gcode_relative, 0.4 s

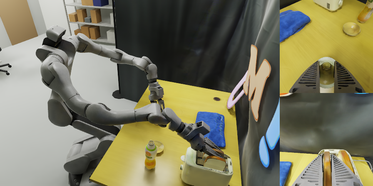R 710 -449 188, 81 -24 -53, -28 -96 0, 26. L 458 -22 81, 21 -45 -87, -91 -42 0, 47. Base. Camera 309 -1022 954, 0 83 -56, 100 0 0

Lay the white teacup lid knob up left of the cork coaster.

T1 G91 G1 X0.3 Y0.1 Z0.2 A0.2 B-0.1 C0.5 S10.1
T2 G91 G1 X0.0 Y0.0 Z0.0 A0.0 B0.0 C0.0 S19.0
